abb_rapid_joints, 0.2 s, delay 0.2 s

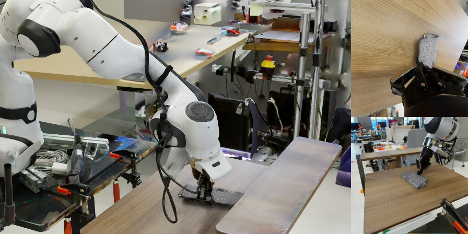R joints -29 58 33 -95 -9 138 -14, 640 80 30, -10 39 -92, -22 89 40, 9. Camera 1220 -1133 782, -46 81 -35, 87 49 0
MoveAbsJ [-29.1,57.5,33.4,-95.1,-9.1,138.4,-13.7], vmax, fine, tool0;
g_MoveTo 8.9;

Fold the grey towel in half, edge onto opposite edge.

MoveAbsJ [-29.6,56.7,34.1,-95.5,-8.5,138.0,-13.6], vmax, fine, tool0;
g_MoveTo 0.5;
